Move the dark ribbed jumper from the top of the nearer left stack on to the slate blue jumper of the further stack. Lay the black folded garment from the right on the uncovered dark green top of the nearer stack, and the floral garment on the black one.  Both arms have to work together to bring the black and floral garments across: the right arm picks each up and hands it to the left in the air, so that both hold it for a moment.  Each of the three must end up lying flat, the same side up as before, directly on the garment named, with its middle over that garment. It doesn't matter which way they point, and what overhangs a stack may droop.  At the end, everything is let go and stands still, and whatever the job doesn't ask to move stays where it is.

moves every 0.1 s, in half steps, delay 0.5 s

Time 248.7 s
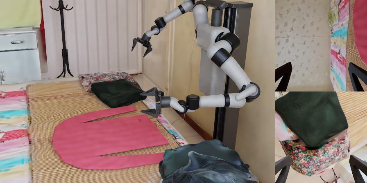C521 R501654817453588495413452490089e600564819 L504665633400505503505600499087e637653640

R466490481494500506500e479500501
R445484467493500508500e463502503
R429484454491500510500e449506502
R420486442486502510500e440510503
R410486428481502513500e430514502
R404488414477502513500e422522502
R403492399471504512500e416530500
R405500387466506508500e413542497
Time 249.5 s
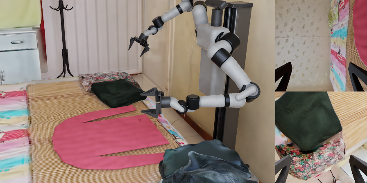C521 R494651813449586491415448492089e595564819 L504665633400505503505600499087e637653640

R403496378461508508500e411552496
R408496371455510508500e412562492
R415500369450512505500e415574489
R425512376444516496500e420588486
R430510385441522495500e429598485
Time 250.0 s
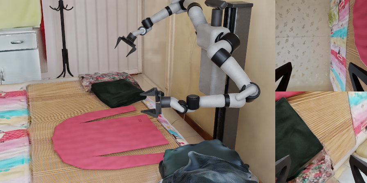C521 R471645793439576477421439506089e578569819 L504665633400505503505600499087e637653640

R440510400436526490500e440606483
R451520419434528485500e452614480
R455524443431532479500e466620476
R463532467431536473500e479626474
R471540493430538469500e493628470
